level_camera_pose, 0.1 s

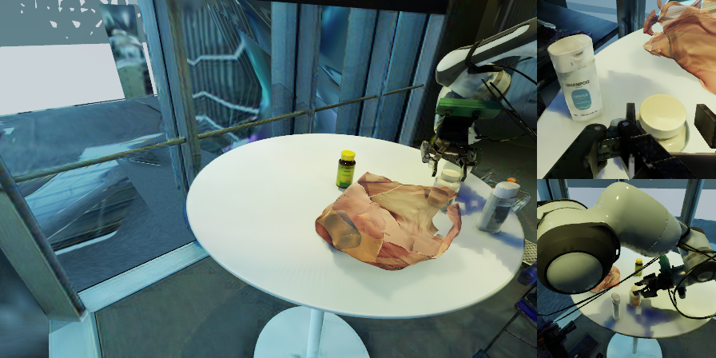R 449 315 578, -39 46 -80, -90 1 45, 58. Camera 404, -1 48 88, 100 2 0
R612579395461546420410501545058

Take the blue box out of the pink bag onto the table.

R613578395461546420411501545058
